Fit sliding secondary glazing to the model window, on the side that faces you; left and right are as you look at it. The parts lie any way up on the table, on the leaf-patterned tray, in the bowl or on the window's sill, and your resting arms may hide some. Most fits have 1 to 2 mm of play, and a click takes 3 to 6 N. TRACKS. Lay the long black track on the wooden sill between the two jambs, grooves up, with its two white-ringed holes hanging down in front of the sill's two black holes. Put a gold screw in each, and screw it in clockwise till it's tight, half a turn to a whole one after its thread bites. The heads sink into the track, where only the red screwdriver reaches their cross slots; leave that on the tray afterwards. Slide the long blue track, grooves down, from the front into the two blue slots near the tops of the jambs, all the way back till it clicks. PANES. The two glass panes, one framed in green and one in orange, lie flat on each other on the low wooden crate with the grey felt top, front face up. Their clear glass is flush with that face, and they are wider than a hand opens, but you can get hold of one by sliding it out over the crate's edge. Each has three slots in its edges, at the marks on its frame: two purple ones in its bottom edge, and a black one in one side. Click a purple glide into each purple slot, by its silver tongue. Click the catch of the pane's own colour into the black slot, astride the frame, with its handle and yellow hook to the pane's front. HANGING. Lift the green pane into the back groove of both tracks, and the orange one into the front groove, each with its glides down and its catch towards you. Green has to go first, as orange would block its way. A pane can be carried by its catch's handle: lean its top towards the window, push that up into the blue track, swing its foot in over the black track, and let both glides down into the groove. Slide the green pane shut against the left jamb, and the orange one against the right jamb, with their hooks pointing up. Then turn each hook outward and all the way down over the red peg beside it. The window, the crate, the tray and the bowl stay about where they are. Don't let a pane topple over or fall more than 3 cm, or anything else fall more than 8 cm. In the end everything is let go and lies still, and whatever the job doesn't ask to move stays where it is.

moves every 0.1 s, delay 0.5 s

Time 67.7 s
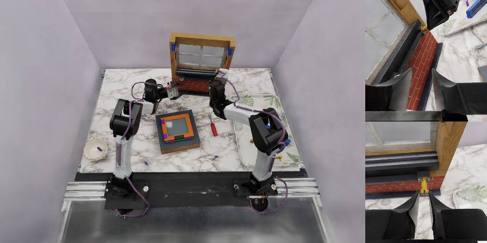C560 R547702423515524596599501484018 L507704418596498526523556421040

R500500499
R500500498
hold
R498500498499500492490
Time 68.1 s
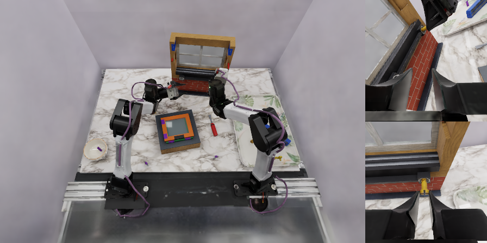C560 R547702424515524596599501484018 L507704418596498526523556421040

R497499498498500485490
R497499499497500478490
R499500500497502474490
R499499499497502473490
R499499499497501472490
R500498498497502472490
R500497498497502471490
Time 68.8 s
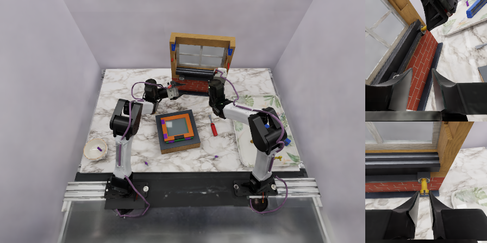C560 R547702424517524596599494485018 L507704418596498526523556421040

R500497498497502471490
R500497498497502471490
R502498498499502483490
R504497499500502495490
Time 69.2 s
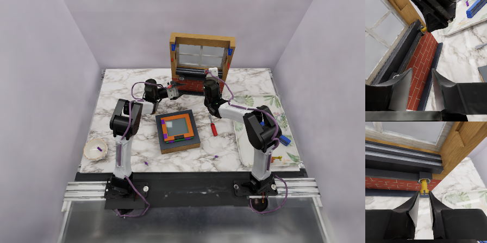C560 R546703425522522595594469486018 L507704418596498526523556421040

R504497499502502508490
R503497499503501517490
R502498500504501524490
R502497499503500528490
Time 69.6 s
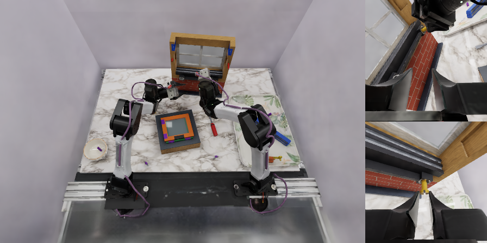C560 R546703425527518594582445487018 L507704418596498526523556421040

R503497498503499530490
R502497495502498530490
R502498494502498530490
R502498495502499530490
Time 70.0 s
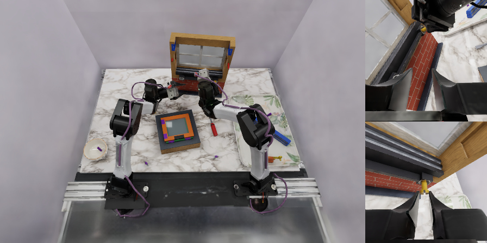C560 R546703426528518594584447485018 L507704418596498526523556421040

R502499496502499530490
R502499495502499530490
R502500495502499530490
R502500494502499530490
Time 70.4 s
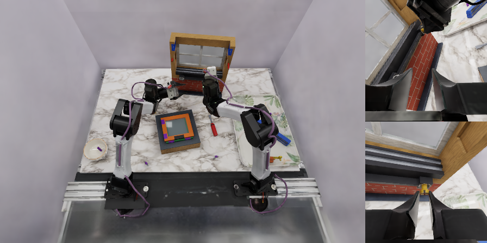C560 R547703428523520595594471484018 L507704418596498526523556421040

R502500495503499530490
R502501494503499530490
R502501494502499530490
R502501494502499531490
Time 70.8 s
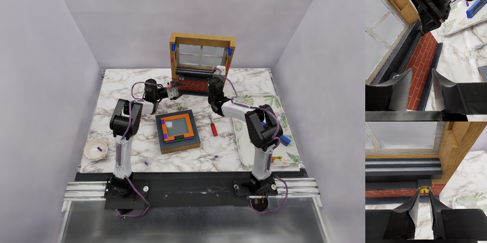C560 R547703429516523596599498484018 L507704418596498526523556421040

R502501493502499531490
R502501493502499531490
R501501492501499526490
R501501494501499522490
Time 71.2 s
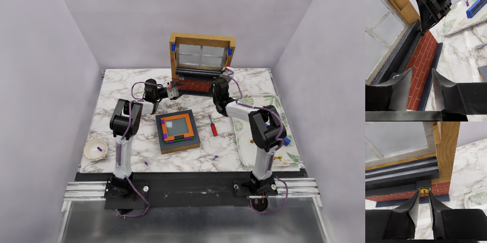C560 R548703430509523597596524485018 L507704418596498526523556421040

R499501493499499507490
R497501493497499494490
R497500493496500484490
R499500494495501477490
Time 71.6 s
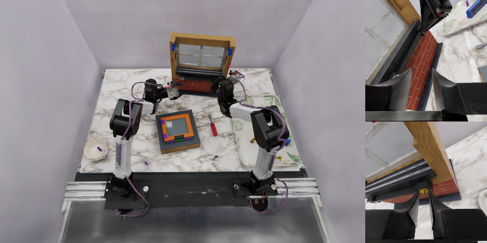C560 R548703430503521598585550487018 L507704418596498526523556421040

R500500495494502472490
R500501497494502471490
R501501497495502470490
R501502499495502470490
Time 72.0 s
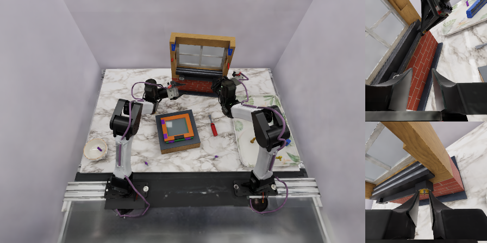C560 R549703430500521598581557487018 L507704418596498526523556421040

R501502500496502470490
R501502500496502470490
R501502499497502478490
R501502499498501486490
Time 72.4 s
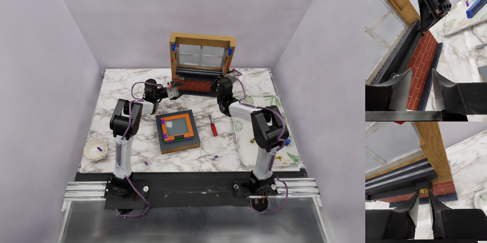C560 R548703430506524597592537486018 L507704418596498526523556421040

R501501498498501493490
R501501498499501496490
R500500500500500500490
hold
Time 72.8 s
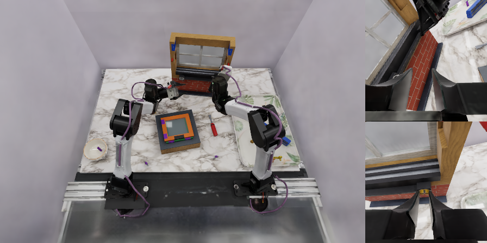C560 R548703431512524596598510485018 L507704418596498526523556421040

hold
R497500499
R497500499
R497500499
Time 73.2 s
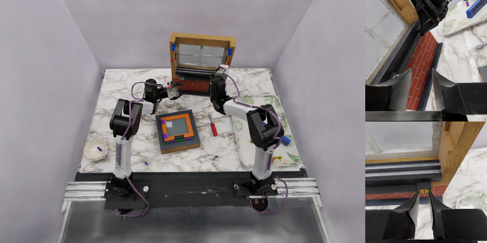C560 R548703431514524596599503485018 L507704418596498526523557421040

hold
hold
hold
R500500500500500500514
R500500500500500500514
R500500500500500500513
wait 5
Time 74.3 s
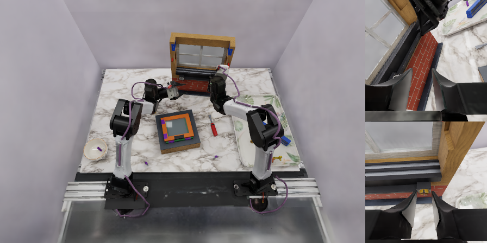C560 R548703430514524596599502485029 L507704418596498526523557421040

hold
R499498494
R498497488
R498494474
R498491459499500500500
R499485459
R510474460499502501500
R523476461497504500500
R533486455492505499500
R528496464492504498500
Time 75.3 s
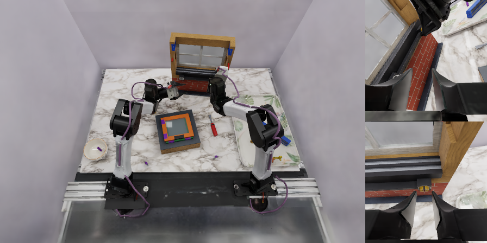C560 R547705428513526596599502486030 L507704418596498526523557421040

R528499463490504497500
R531503461489504497500
R535505454487504496500
R537500450487504497500
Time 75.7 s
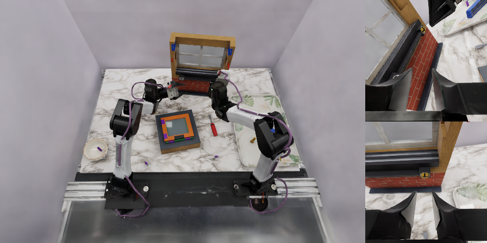C560 R547698417511525596599504488030 L507704418596498526523557421040

R536498450487503497500
R535502450486502497500
R535507449484502496500
R534511448483502496500
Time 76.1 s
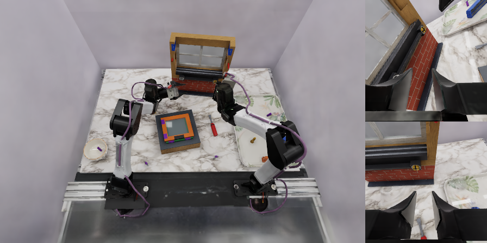C560 R553695408513531594599503486030 L507704418596498526523557421040

R533511447483502496500
R534515446482501497500
R534517445482501497500
R534520445481502497500
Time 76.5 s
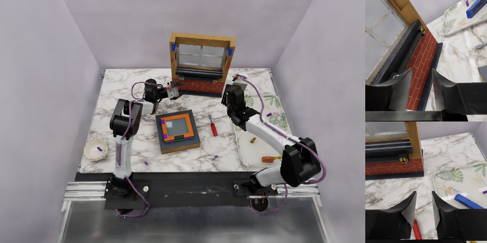C560 R562689397515536592599502483030 L507704418596498526523557421040

R532529446480502498500
R530537448478502499500
R529543449478502500500
R525549453477502501500
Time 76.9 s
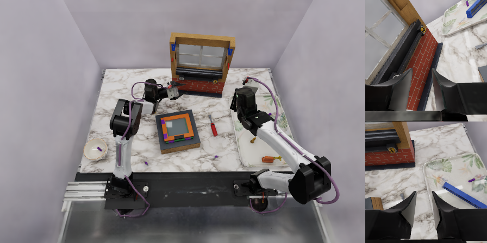C560 R571686385517544588598500481030 L507704418596498526523557421040

R522552457478502503500
R519554461479502504500
R517555463480502505500
R515554465481501505500
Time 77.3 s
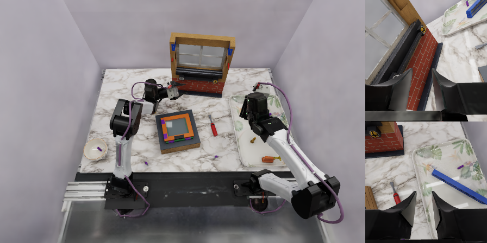C560 R580689374519554582598498479030 L507704418596498526523557421040

R513549468483500505500
R509538474487499503500
R506532477488498503500
R505528479490498502500
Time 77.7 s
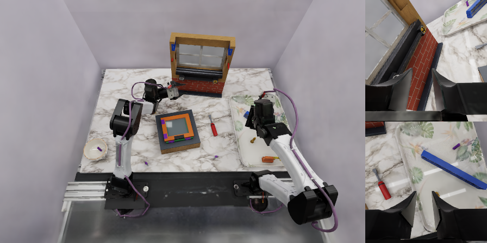C560 R587701365520567571597498474030 L507704418596498526523557421040

R506528480490499502500
R506527481490499501500
R504524484491499501500
R504521486492499501500
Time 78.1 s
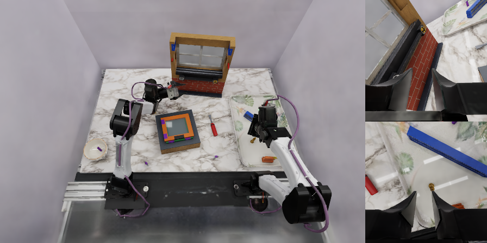C560 R592713358518577561596500471030 L507704418596498526523557421040

R504520486493499500500
R504519486493499500500
R503518486493499500500
R503518486493499500500
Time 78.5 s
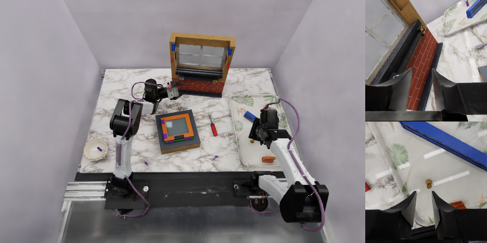C560 R593718355517581556595501470030 L507704418596498526523557421040

R503516487494499500500
R502513488495499500500
R501511489495498500500
R501510489495498500500
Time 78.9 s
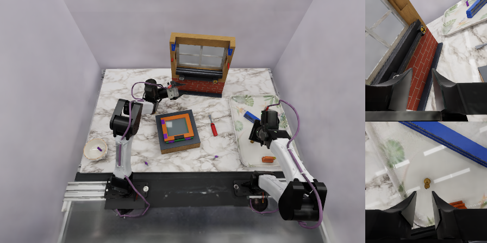C560 R594721354516583553595501470030 L507704418596498526523557421040

R501510489495499499500
R501510489495499499500
R501509490496499499500
R501507492496499499500
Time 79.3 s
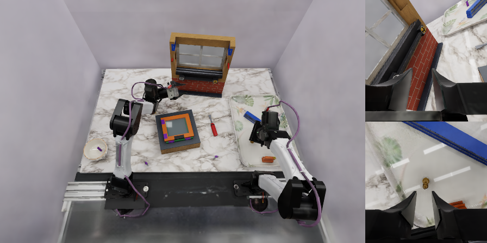C560 R595723353516584552595501469030 L507704418596498526523557421040

R501504494
R501501496
R500501497
R500501497
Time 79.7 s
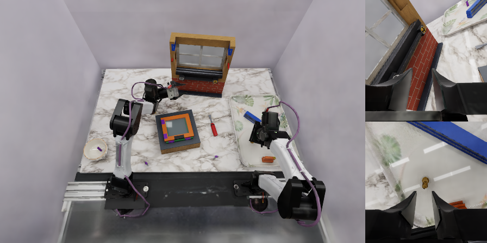C560 R595724352515585551595501470030 L507704418596498526523557421040

hold
hold
hold
hold
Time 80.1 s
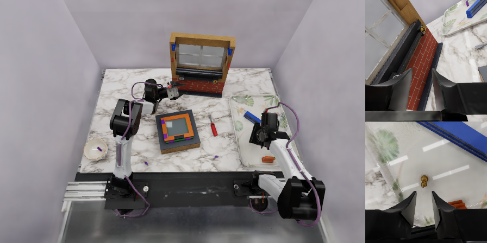C560 R595725351515586550596500471030 L507704418596498526523557421040

hold
R502505505
R503511509
R503514511
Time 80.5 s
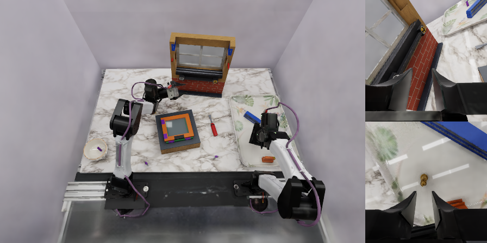C560 R595726350515586548596500471030 L507704418596498526523557421040

R503513514
R503508515503501500500
R503503515504501500500
R503503513504500500500
R503503513504500500500
R503505512504500500500
R502506511503500500500
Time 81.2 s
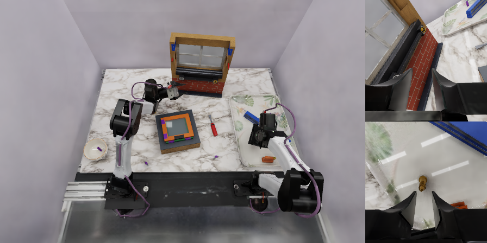C560 R595730351515588545596499471030 L507704418596498526523557421040

R501504510503500500500
R501501509503499500500
R501499508504499500500
R501498507503499500500
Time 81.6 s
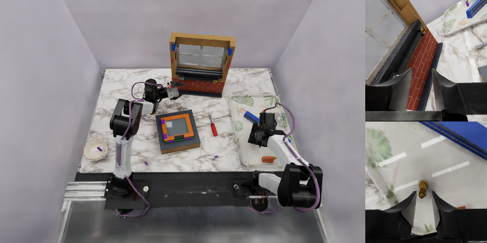C560 R596732353516588545595499470030 L507704418596498526523557421040

R500498506503499500500
R500498505
R500498505
R500499503
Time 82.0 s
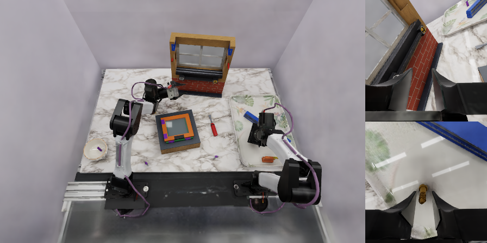C560 R596734354516588545595499470030 L507704418596498526523557421040

R499499502
hold
hold
R498500500
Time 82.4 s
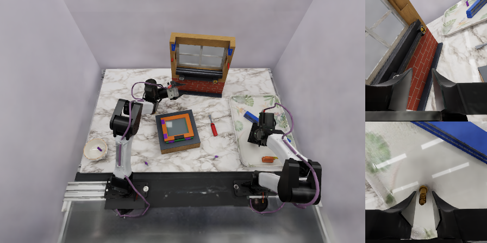C560 R597734355516587547595499470030 L507704418596498526523557421040

R497501500
R497501499
R498501500
hold
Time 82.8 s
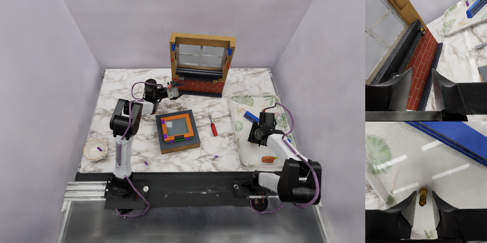C560 R597733356516586548595499470030 L507704418596498526523557421040

hold
hold
hold
R499500500500500500470
R499500500500500500470
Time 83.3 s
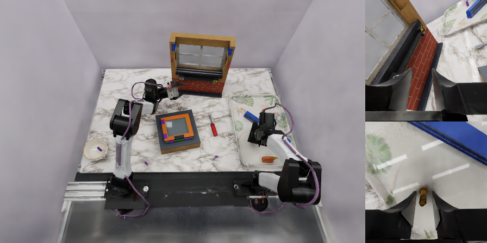C560 R597734355516587548595499470030 L507704418596498526523557421040

R499500500500500500481
R499500500500500500490
R500500500500500500490
R500500500500500500490
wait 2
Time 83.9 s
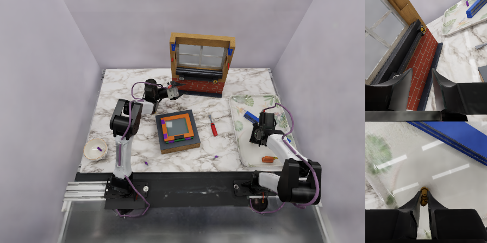C560 R597734355515587548595499470011 L507704418596498526523557421040

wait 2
R500484500 L494486483494499496500
R499468499 L489472467488498492500
R487454504499499506490 L484457452483497488500
R474444511499497511490 L482436450484496486500
R458449514497495518490 L481428452485494484500
R447459511493493523490 L479434452483494484500
R447471506490493524490 L483452461481494485500
R450476504490494523490 L488466471481495485500
